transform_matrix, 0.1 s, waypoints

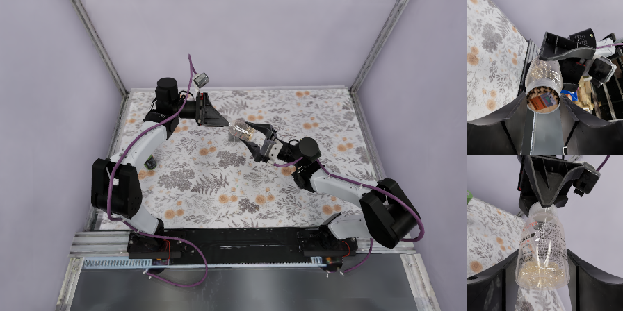R 278 -11 303, 33 91 24, 59 -40 70, 50. L 304 51 323, 0 -100 -6, -55 -5 84, 39. Camera -196 25 966, 51 0 -86, -1 -100 -1
right matrix: -0.736 0.589 0.334 0.278 0.096 -0.397 0.913 -0.011 0.670 0.704 0.235 0.303; gripper: 0.050
left matrix: 0.838 -0.546 -0.004 0.304 -0.038 -0.051 -0.998 0.051 0.545 0.836 -0.063 0.323; gripper: 0.039

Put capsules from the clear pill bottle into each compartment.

right matrix: -0.749 0.577 0.327 0.274 0.085 -0.406 0.910 -0.011 0.658 0.709 0.255 0.307; gripper: 0.007
left matrix: 0.837 -0.546 -0.020 0.303 -0.053 -0.045 -0.998 0.052 0.544 0.836 -0.066 0.323; gripper: 0.000
